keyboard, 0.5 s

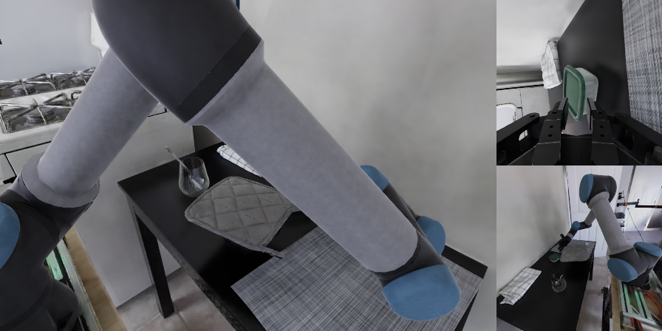R 179 464 551, -40 42 81, 18 91 -38, 24. Camera 527, 0 53 85, 100 -1 0

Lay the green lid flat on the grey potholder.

> a7 f14 w15
